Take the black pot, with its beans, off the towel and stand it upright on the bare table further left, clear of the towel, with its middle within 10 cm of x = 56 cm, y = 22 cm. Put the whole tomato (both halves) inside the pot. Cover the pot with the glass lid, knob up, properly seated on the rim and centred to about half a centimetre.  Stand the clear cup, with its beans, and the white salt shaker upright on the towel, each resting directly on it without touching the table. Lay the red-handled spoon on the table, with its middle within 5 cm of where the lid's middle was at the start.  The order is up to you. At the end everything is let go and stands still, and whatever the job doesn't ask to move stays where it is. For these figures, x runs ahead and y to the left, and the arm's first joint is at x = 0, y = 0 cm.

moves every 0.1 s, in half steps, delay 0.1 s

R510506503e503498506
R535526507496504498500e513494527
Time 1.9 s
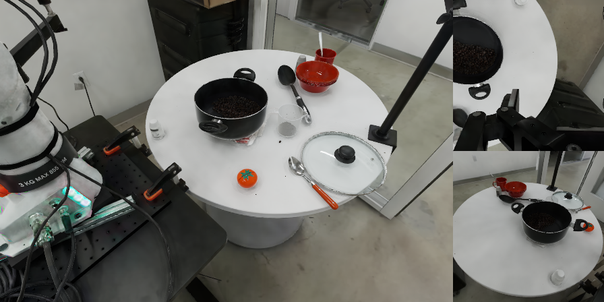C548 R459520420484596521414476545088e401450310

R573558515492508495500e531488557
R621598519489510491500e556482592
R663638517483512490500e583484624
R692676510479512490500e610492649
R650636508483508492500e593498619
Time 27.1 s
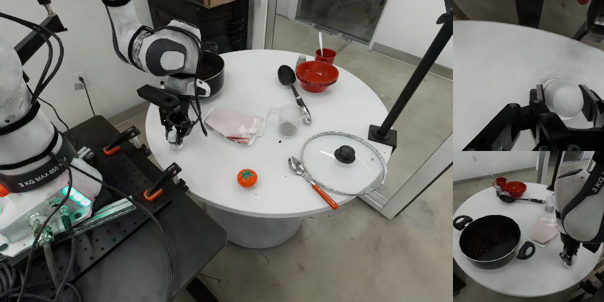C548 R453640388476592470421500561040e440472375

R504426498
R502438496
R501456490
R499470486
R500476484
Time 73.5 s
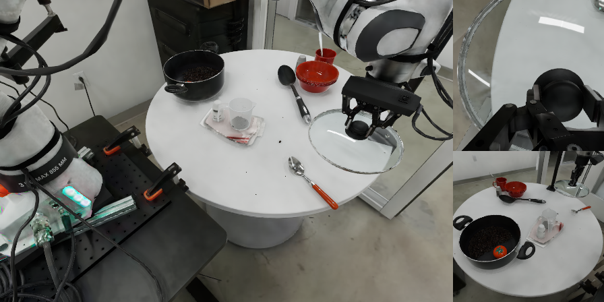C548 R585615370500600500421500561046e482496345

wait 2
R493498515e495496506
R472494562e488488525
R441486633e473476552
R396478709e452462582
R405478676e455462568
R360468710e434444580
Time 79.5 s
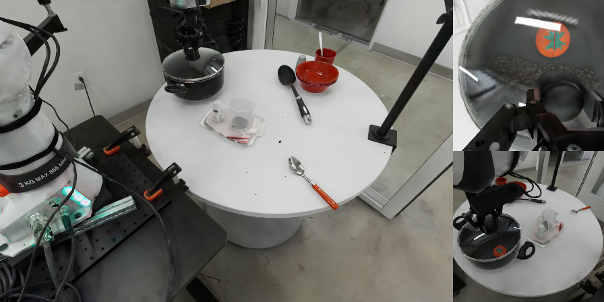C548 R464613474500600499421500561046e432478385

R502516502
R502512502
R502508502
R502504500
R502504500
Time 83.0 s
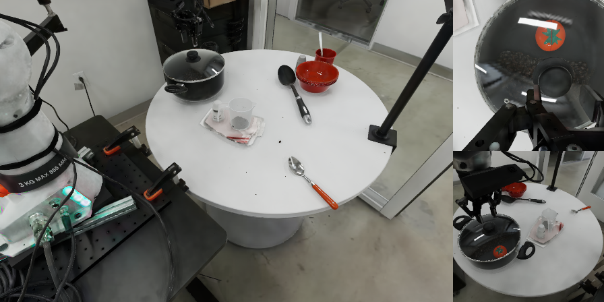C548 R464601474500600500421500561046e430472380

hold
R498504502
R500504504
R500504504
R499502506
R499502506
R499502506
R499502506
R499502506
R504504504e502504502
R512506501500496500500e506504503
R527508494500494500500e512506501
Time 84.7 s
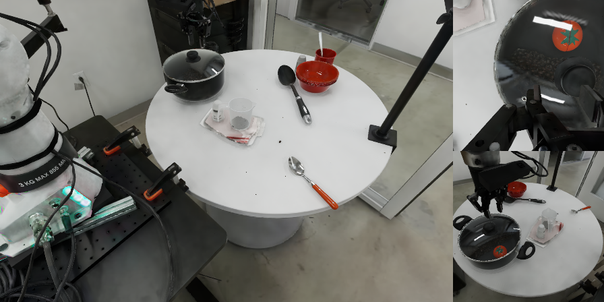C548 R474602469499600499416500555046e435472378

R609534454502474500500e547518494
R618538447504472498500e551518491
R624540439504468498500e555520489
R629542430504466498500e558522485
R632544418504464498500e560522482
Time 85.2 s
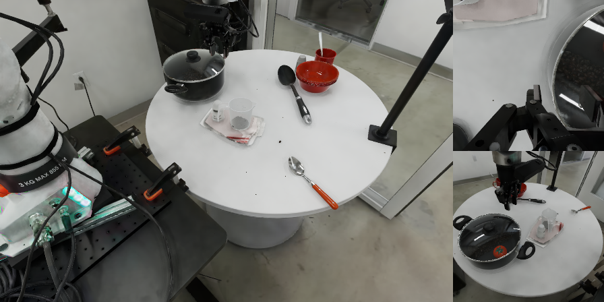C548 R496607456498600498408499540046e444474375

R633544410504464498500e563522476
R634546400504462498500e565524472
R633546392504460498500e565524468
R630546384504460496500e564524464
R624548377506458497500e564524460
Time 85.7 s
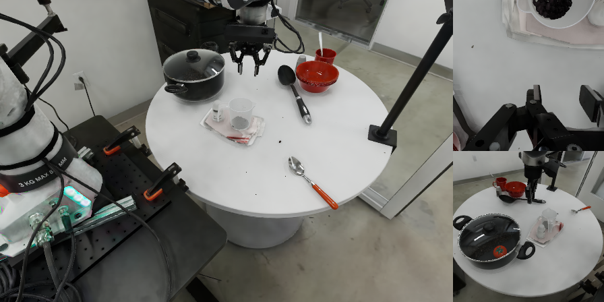C548 R521614434498600498402498518046e455477369

R617548372504458496500e562524458
R609548366504458496500e561524454
R602548361504458496500e557524451
R594546358504458496500e555524447
R586546355504460496500e551524445
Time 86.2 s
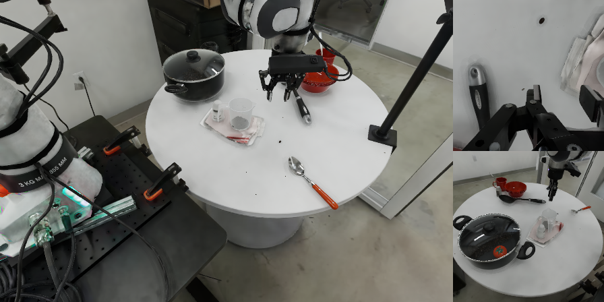C548 R543622403498600499401498490046e467481358

R578544357504462496500e547524444
R568542360504462496500e543522444
R559540363504462496500e540522443
R553540368503464494500e535522445
R546538376503466494500e531520447
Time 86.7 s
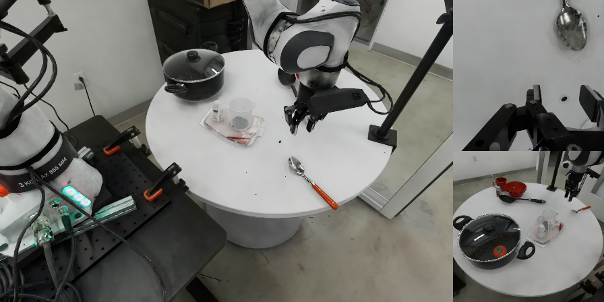C548 R554627376497600499405497470046e474484348

R537536383503468494500e529520450
R530534392503470494500e525518452
R525530402503474494500e520518456
R520528416502476496500e518516462
R517524429502478496500e515514467
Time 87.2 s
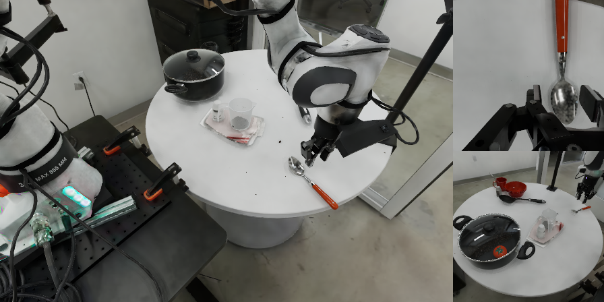C548 R559633352497600499411497454046e478486338

R515522445503482494500e513514473
R514518461503486494500e510512481
R512516477503490494500e507510487
R509512491501494494500e507508495
R508510501501496494500
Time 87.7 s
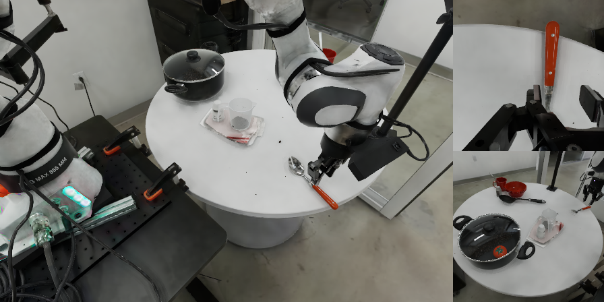C548 R560634345498600499414498448046e479487335

R508508505501496494500
R508508503
R508508501
R506508499
R504508498
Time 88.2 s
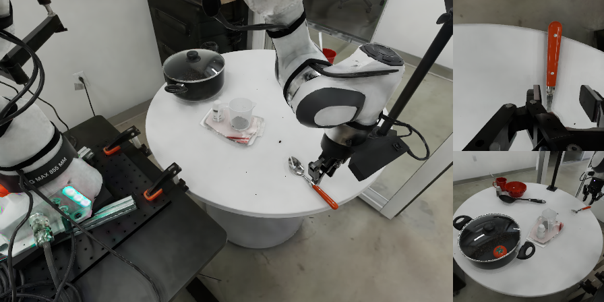C548 R561634346499600500415499448046e480488335

R502508498
R502504498
hold
hold
hold
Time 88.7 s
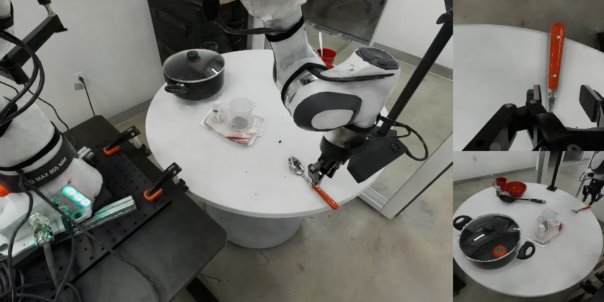C548 R561635345500600500415500447046e480488334

hold
hold
R502514498500502502500
R502532496500504502500
R505550494
R509564495500506500500
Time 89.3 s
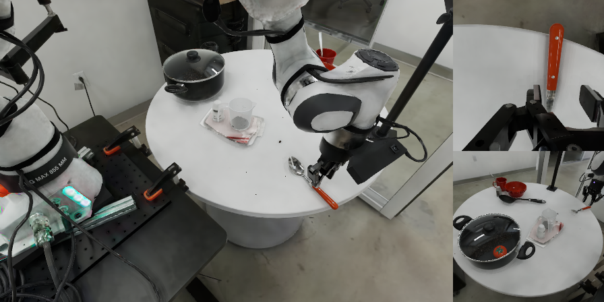C548 R560637345500600500415499447046e481490334

R512570497500506500500
R514568499
R514550501
R516530504
R516514504
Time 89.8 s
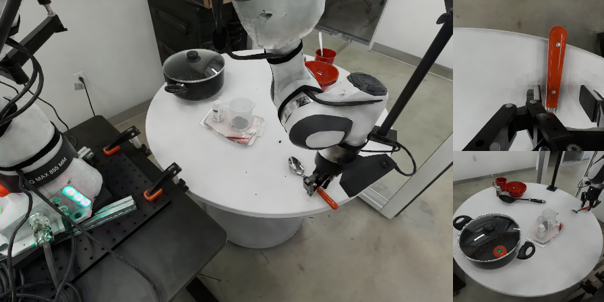C548 R560648344499600500415499447046e484496334

R514504503
R512502503500506498460
R508504503500504500460
R506504503500504500460
R504506502500502500467
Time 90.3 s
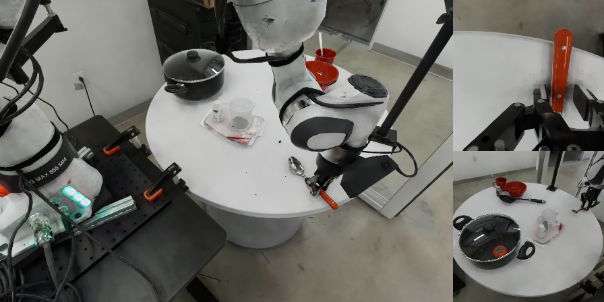C548 R561648344500600500414500448024e485497334

R502504502500502500476
R498504500500502500485
R498504500500500500486
R498504500500500500486
R498504500500500500486
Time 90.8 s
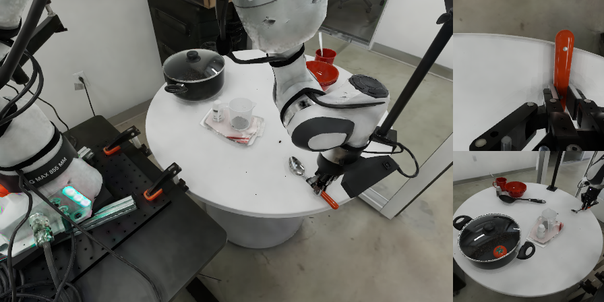C548 R562648344500600500414500449014e484497334

R498504500
R498504500
R498504500
R498504500
R498488500
R498472500
R498448500
R498424500
R496424500
R490434499
R480448498
R474462498499500506490
R474468498499500506490
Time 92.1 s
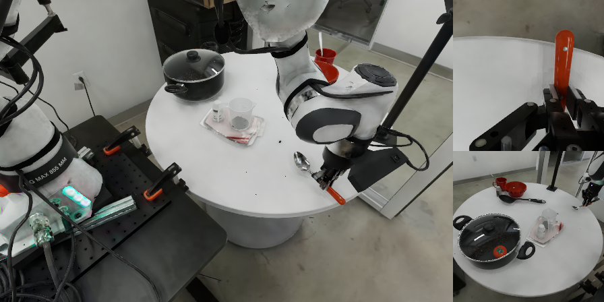C548 R565642345503600500414503449014e483494334

R476468498499500506490
R482466498
R488470499
R494480499
R498492500
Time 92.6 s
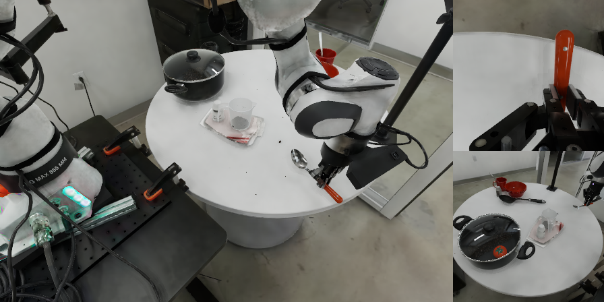C548 R562638344500600500414500450014e482491334

hold
R502508500
R504508500
R506508501
R508508501
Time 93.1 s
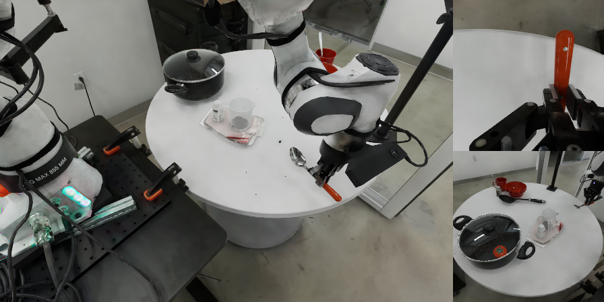C548 R560637345499600500414500450014e481490334

R508508499
R508508499
R508508499
R508506499
R510506499
R510504499
R508502499
R504500500
R502500500
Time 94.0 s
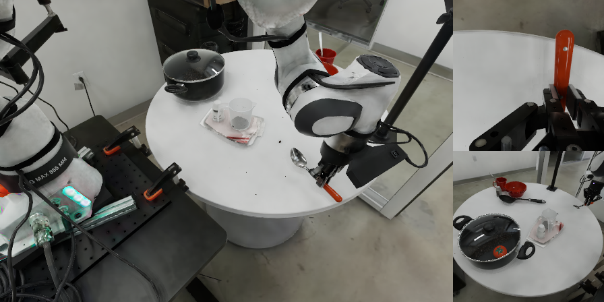C548 R562638344500600500414500449014e481491334

hold
hold
R517502516
R531502531
R546506545
R551508553
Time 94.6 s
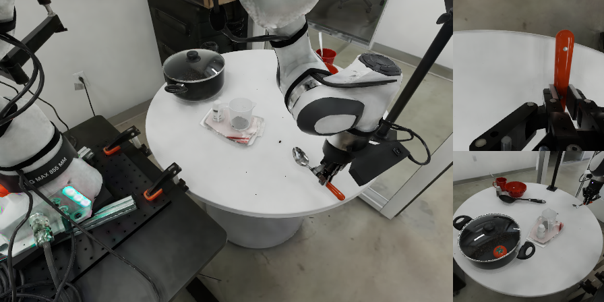C548 R565638347502600501414502448014e482493335

R553510553
R555512553497504506490
R555512551497504506490
R558514550497504506490
R558516548498506504490
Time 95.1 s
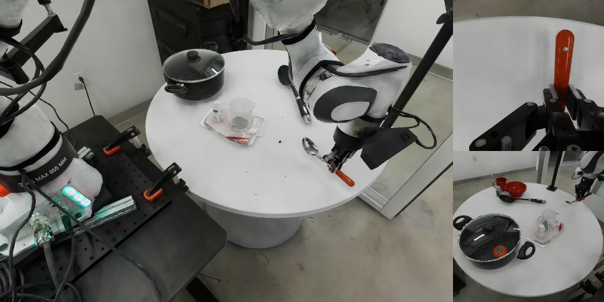C548 R575639358502600501415502447014e485500340

R558518546498506504490
R558526544498506504490
R556532543498506504490
R544538528498506504490
R531542515498506504490
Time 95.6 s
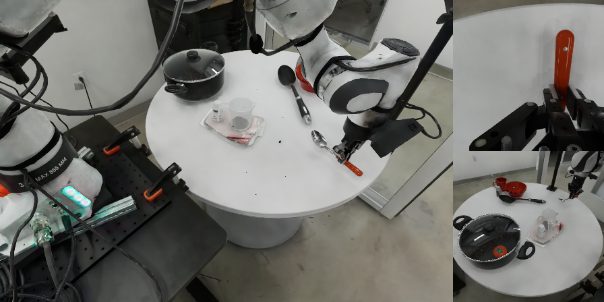C548 R584642368502600501415502447014e487511343

R518542502498506504490
R511536495498506504490
R505522492498506504490
R503510492498506504490
R501506492497506506490
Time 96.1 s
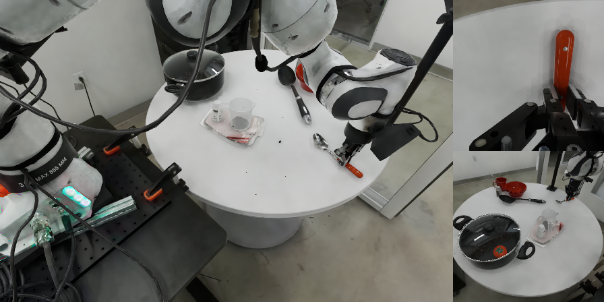C548 R587648369502600501415502447014e489518344

R499506492497506506490
R497506492497506506528
R497506492498506504528
R497506492498506504527
R495506491498504504518
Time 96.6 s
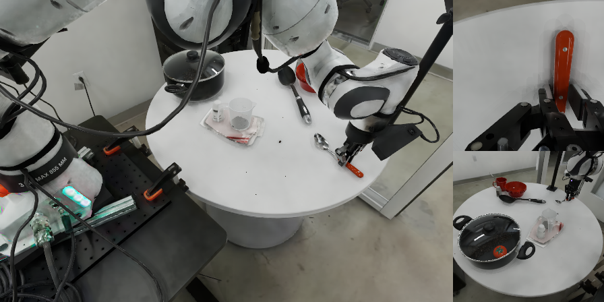C548 R587648369501600501415501448032e489520344

R497504492498502502510
R499502494
R498474496
R498444496
R498404496
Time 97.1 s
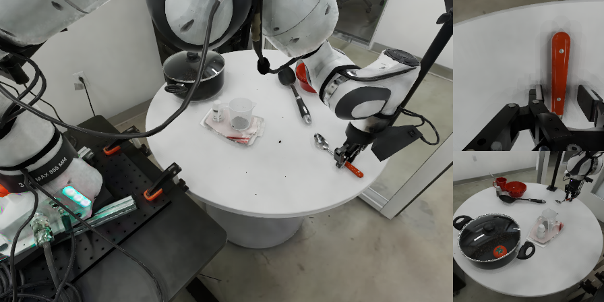C548 R587648368500600500414500449042e489518344

R496366498
R490380499
R480410496
R472448495
R470474495
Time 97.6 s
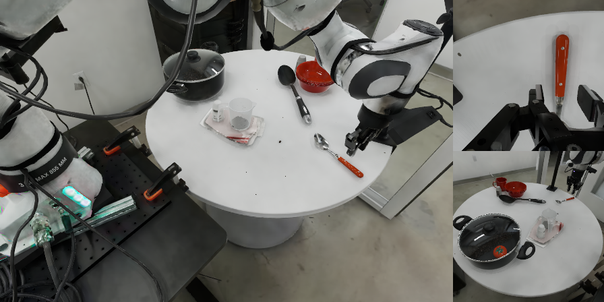C548 R590633368501600500414501449042e487511344

R474484496
R478482496
R482480498
R482486498
R482496498
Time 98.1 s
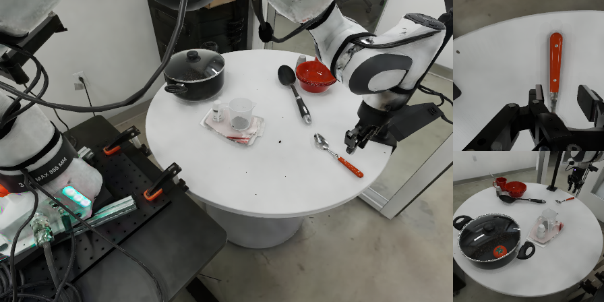C548 R588630368500600500414500449042e487508344

R486508499
R492514501
R500512504
R504508504
R508504505
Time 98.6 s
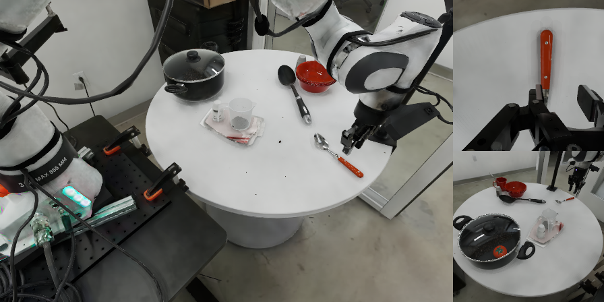C548 R585631367499600499414499449042e486505344

R508502503
R508502503
R508502501
R508502501
R508502501
R506502501
R506504501
R504504500
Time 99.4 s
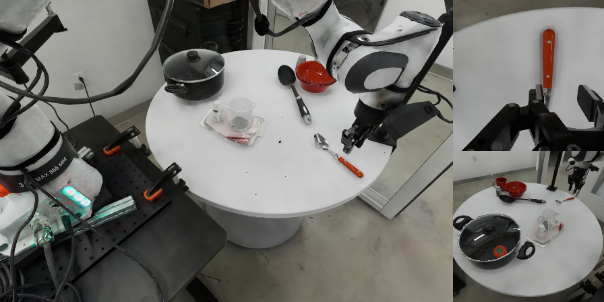C548 R586630368500600500414500449042e486506344

R502506500
R502504500
hold
hold
hold
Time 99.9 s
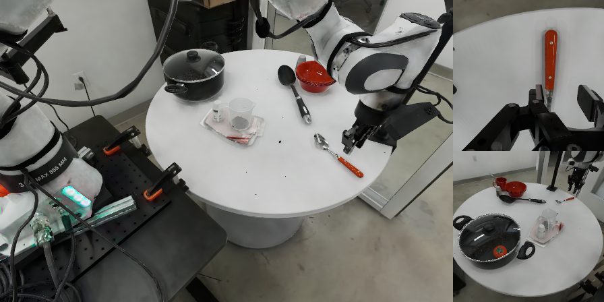C548 R587631368500600500414500449042e486506344

hold
hold
R496500498
R496500498
R496500498
R496500500
R496500500
R496500500
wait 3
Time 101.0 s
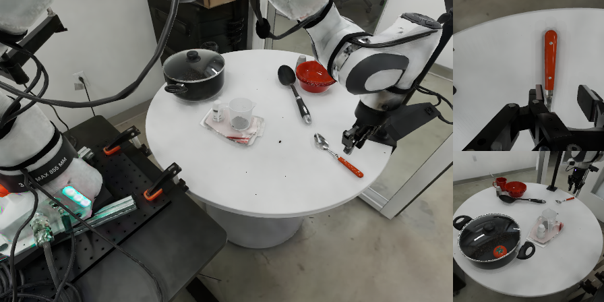C548 R586631368500600500414500449042e486507344

hold
hold
hold
hold
hold
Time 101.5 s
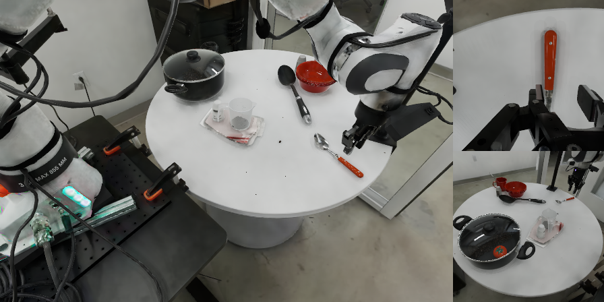C548 R586631368500600500414500449042e486507344

done
